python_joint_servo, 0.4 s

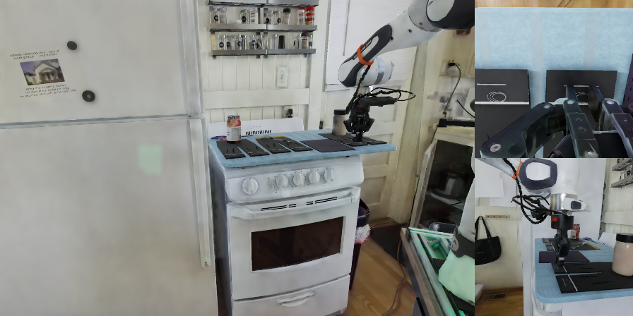R joints -31 7 -34 -115 4 119 -12, 509 253 72, -2 -2 -100, -57 82 0, 18. Camera -641 331 311, 88 37 -28, 38 -92 -4
arm.servo_j([-0.535, 0.120, -0.590, -2.007, 0.063, 2.077, -0.206])
arm.gripper.move(0.018)

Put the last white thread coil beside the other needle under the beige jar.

arm.servo_j([-0.534, 0.107, -0.589, -2.029, 0.067, 2.111, -0.204])
arm.gripper.move(0.000)
